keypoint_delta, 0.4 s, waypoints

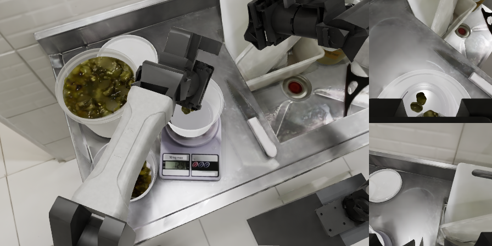R 164 544 450, -48 59 64, 80 0 60, 46. L 21 630 318, 35 82 46, 88 -12 -46, 22. Camera 764, 0 92 38, 100 0 0

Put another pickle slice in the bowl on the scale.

R500500500504500503496500497 L510527509493506494501504491
